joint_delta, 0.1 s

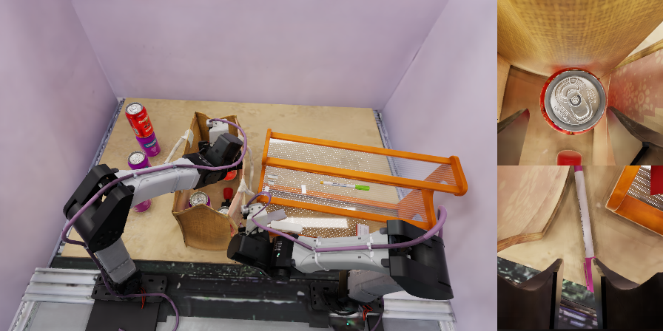R joints 79 82 41 -21 33 55, 121 -27 55, 60 27 -75, 31 -95 -10, 26. L joints -41 100 66 -9 -34 -36, 389 69 119, 82 3 -58, 11 -99 11, 73. Camera -127 -15 860, 55 0 -83, 4 -100 2

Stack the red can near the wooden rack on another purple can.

R489550458587509485499 L516551490546507506501
